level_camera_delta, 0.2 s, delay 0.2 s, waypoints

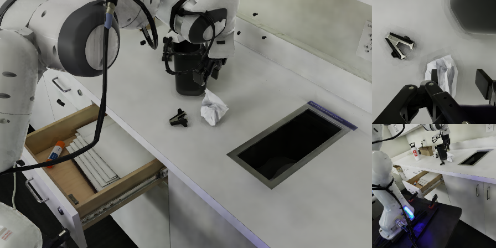R 65 723 1021, -7 98 21, 63 -12 77, 54. Camera 849, 0 66 75, 100 0 0

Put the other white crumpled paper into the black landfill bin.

R502499489494503499501
